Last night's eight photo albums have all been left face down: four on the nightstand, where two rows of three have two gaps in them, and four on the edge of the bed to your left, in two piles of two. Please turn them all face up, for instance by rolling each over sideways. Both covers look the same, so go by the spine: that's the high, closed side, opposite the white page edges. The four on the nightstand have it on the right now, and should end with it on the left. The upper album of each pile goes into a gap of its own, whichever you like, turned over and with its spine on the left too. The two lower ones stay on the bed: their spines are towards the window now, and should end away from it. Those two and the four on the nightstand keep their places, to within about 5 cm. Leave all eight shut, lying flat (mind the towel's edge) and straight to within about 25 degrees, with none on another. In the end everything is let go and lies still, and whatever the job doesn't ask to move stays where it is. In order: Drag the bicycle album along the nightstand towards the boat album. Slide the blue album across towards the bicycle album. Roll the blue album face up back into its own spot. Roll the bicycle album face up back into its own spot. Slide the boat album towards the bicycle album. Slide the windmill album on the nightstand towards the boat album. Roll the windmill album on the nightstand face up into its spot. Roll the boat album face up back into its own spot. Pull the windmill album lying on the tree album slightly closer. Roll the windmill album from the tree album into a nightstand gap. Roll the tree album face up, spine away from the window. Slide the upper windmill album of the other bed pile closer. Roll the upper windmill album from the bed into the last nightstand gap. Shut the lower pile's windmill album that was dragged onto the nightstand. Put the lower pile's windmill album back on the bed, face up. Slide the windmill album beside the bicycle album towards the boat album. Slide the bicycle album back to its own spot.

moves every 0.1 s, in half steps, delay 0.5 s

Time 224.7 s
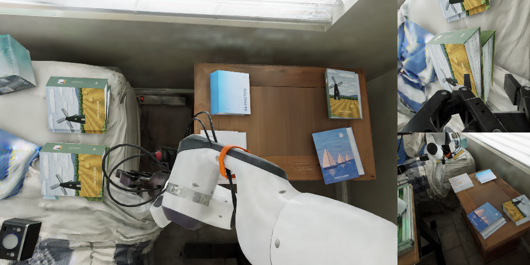C580 R461692247420555523558581508046e562560207

R492518501506498504500
R493516499505498502500
R495514498
R496506500
hold
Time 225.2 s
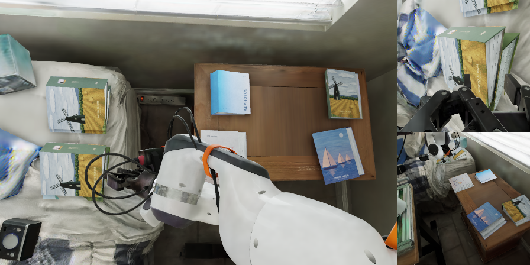C580 R456692248418552523556581518046e559563208

R499496503
R501494502
R503496501
R504498500
R504498499
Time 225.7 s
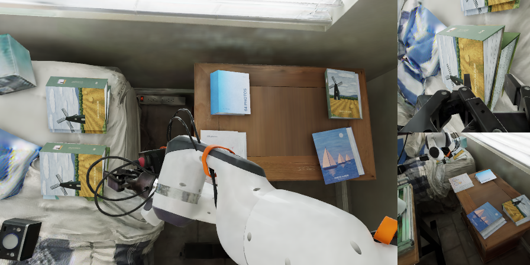C580 R455695248417551522555581521046e558564209

R504498499
R504498499
R504498499
R504498499
R504498499
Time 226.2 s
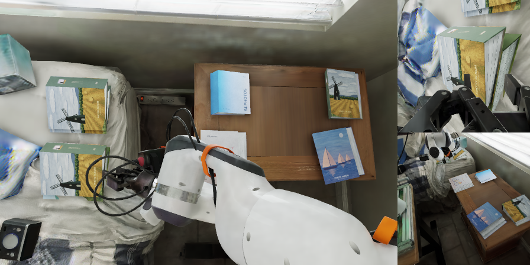C580 R455694248417551523555581521046e557564209

R504498499
R504498499
R503496497
R503496497
R503496497
R487504501
R474512504498500501500
R458520508
R444530516
R443540519
R445548520495502498500
R461544516493504499500
R474538515493504499500
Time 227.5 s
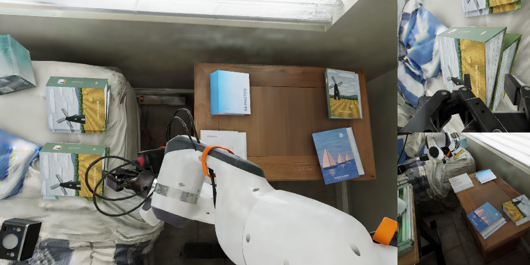C580 R454694248417550523555581521046e557565208

R484532515493504499500
R491526514495504498500
R492522512496504500500
R491522510
R491520506
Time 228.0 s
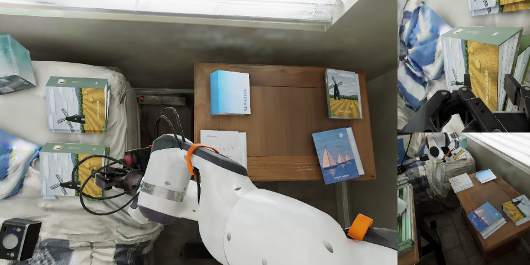C580 R447696249416550522554581522046e553569209

R493516503
R494510502
hold
hold
R502494499
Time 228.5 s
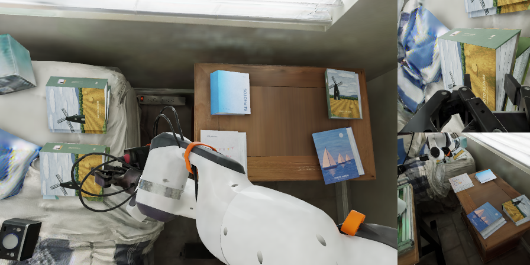C580 R446698250417550523555581520046e552571210

R504494499
R504496499
R504496499
R503496497
R503496497
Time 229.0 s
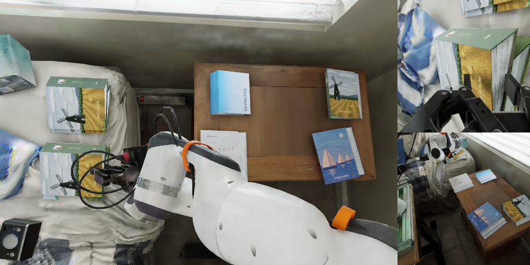C580 R445700251417550523555582519046e551573210

R503496497
R503494497
R503496497
R503496497
R503496497
R503496497
R503496497
R502496499
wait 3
R500502500500500500460
R500502500500500500460
R498500501500500500460
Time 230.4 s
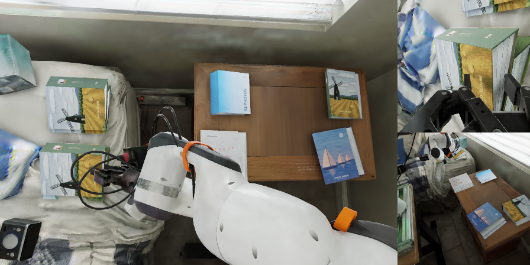C580 R445699250417551523555581519046e552573210

R498500501500500500467
R498500501500500500476
R497500499498500501486
R498502501498500501494
R501508497498500501495
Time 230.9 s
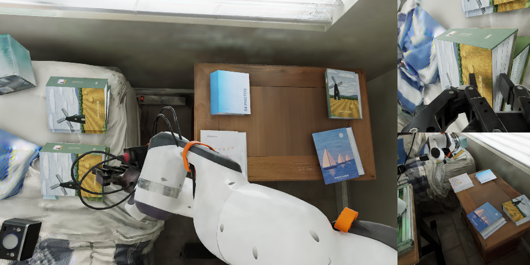C580 R446699250417551523555581519024e552572210

R502508499500498500495
R502508499500498500495
R500508500
R500508500
R500506500
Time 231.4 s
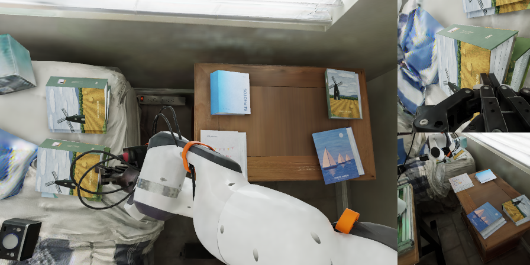C580 R445698251417550523555581519005e552572210

R500506500
R500506500
R500506500
R500490500
R500474500
R523470499
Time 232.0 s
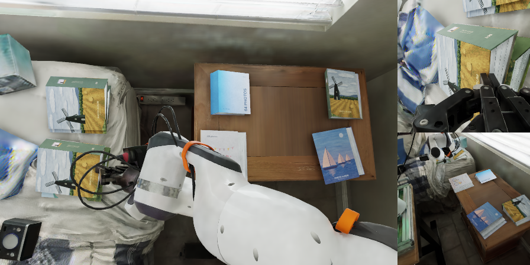C580 R445699250417551522555581520005e552572210

R545466499
R566466497
R581466498
R562484494
R540500493
R518500491
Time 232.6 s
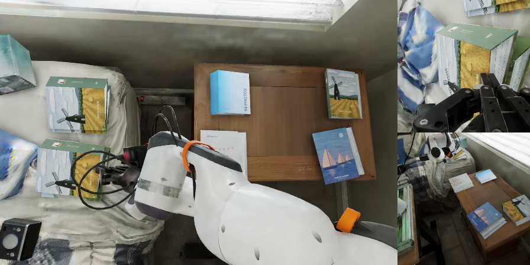C580 R447698250417551522555581519005e553571210

R509498490
R507498491
R505498491
R505498491
R505498491
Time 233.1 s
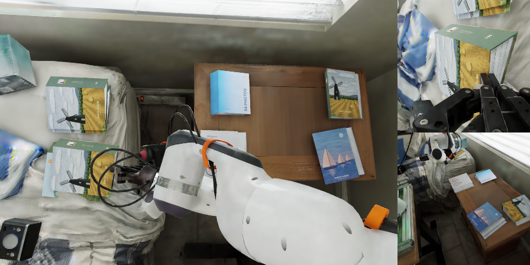C580 R456699251417551522555582518005e558569211

R505498491
R506496493
R504496494
R504496494
R503496497
R502496499
R501496502
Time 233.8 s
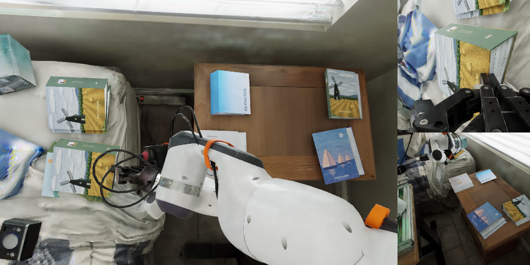C580 R456699251416550522554582518005e558569211

R500496504
R498496505
R498496505
R498496505
R498496505
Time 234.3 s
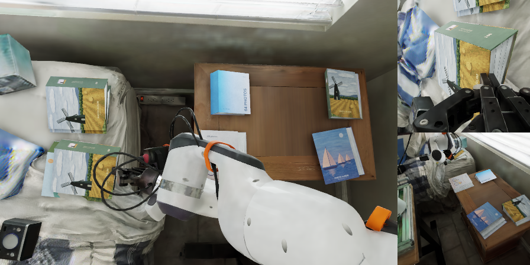C580 R457699249416550522554582520005e558568211

R498496505
R498496505
R498496505
R498496505
R498496505
R498496505
R500498504
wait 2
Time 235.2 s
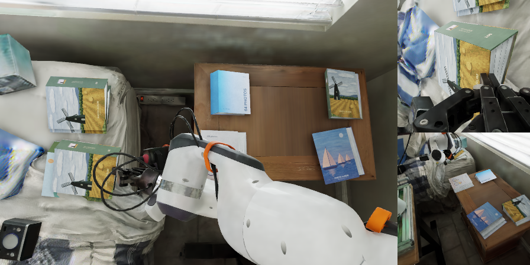C580 R457699249417551522555581520005e558568211

hold
R504498500500500500540
R513496499500500500540
R516500498500500500540
R519502494500500500540
R512512491500500500540
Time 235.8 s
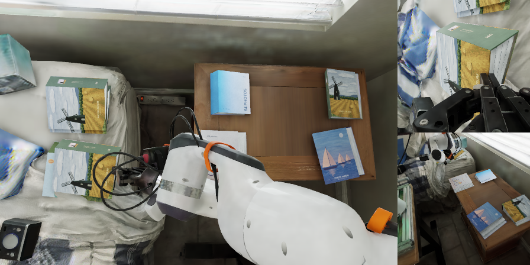C580 R457699250417550522555582520005e558568211

R501520491500500500540
R476522494500498500540
R452528498499498503535
R432530503499498503526
R421534508498498501516
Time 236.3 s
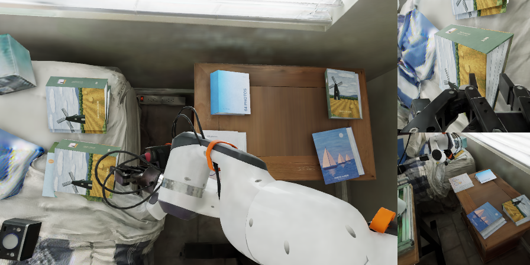C580 R459699251417551523555581519043e558568211

R428540509497500499507
R435542511
R456538509
R473534509
R485528506
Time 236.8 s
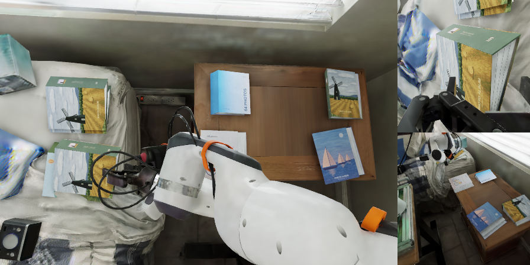C580 R453699251416550523554581520088e556570211

R491524506
R494522502
R494522500
R493520499
R495516498
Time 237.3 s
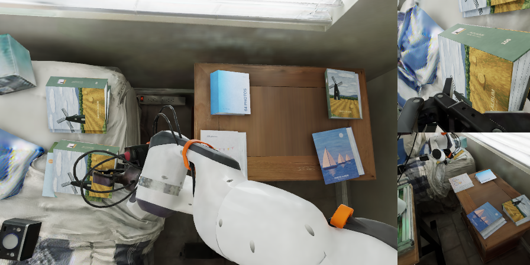C580 R446702252417550523555581521087e551575211

R495508498
hold
R498496501
R500494500
R502494499
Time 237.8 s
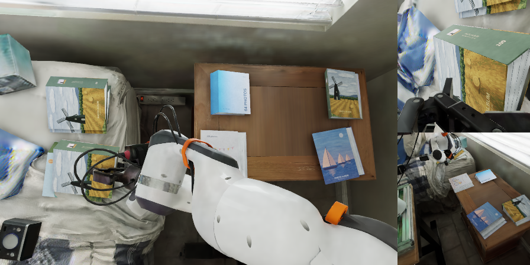C580 R445704252417551523555581519087e551577211

R503496497
R503496497
R503496497
R503496497
R503496497
